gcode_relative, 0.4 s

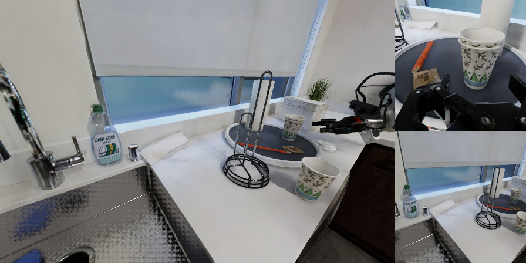R 613 -291 109, 61 75 -25, 77 -64 0, 84. Camera 233 509 352, 84 -36 -41, -38 -92 5

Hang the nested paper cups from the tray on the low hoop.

G91 G1 X-0.1 Y-0.3 Z-2.9 A0.0 B0.0 C0.0 S84.0
